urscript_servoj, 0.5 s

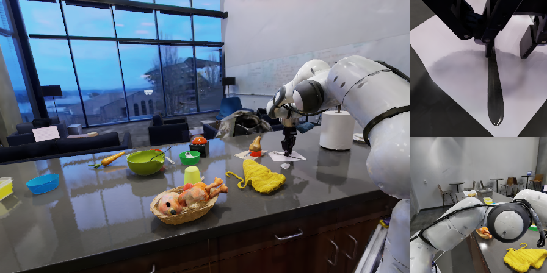R joints -32 56 -23 -65 22 117 -59, 536 -551 15, 1 0 -100, 6 -100 0, 37. Camera 37 500 424, 73 -63 -26, -66 -75 -6
servoj([-0.5560, 0.9757, -0.3962, -1.1307, 0.3786, 2.0461, -1.0212])
rq_move(147)

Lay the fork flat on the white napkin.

servoj([-0.5539, 0.9745, -0.3969, -1.1245, 0.3751, 2.0302, -1.0158])
rq_move(110)
